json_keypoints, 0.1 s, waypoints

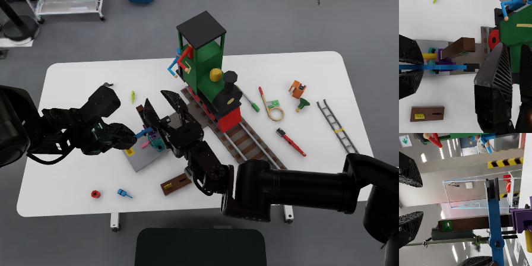R 497 107 293, 82 57 1, -57 82 11, 39. L 427 184 193, 29 -40 -87, -84 -54 -3, 8. Camera 161 -12 856, 39 1 -92, 0 -100 -1
{"right": {"points": [398.7, 38.8, 292.0, 514.2, 82.7, 290.1, 480.8, 131.1, 296.3]}, "left": {"points": [392.1, 232.0, 296.8, 415.8, 176.1, 192.4, 439.2, 191.1, 193.4]}}

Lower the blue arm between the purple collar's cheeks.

{"right": {"points": [398.0, 38.5, 291.5, 514.0, 81.6, 289.7, 479.9, 131.1, 296.1]}, "left": {"points": [394.4, 230.1, 290.0, 420.9, 175.4, 186.0, 437.5, 186.5, 186.3]}}
